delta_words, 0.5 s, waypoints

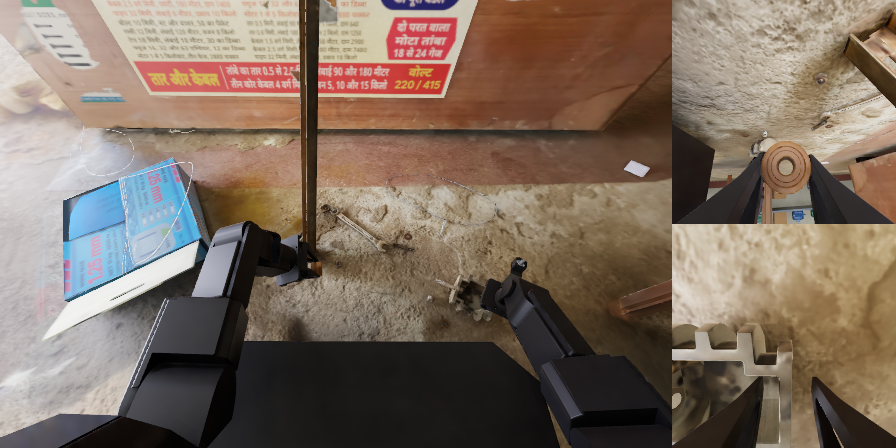R 394 765 207, 8 98 16, 89 1 -46, 38. L -55 662 265, 60 80 9, -7 -6 100, 34. Base. Camera 802, -1 86 50, 100 1 0

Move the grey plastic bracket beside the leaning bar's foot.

R left 1 up 2 away 1 tipaway 0 close 38 L right 0 tipaway 0 close 34 B500500500
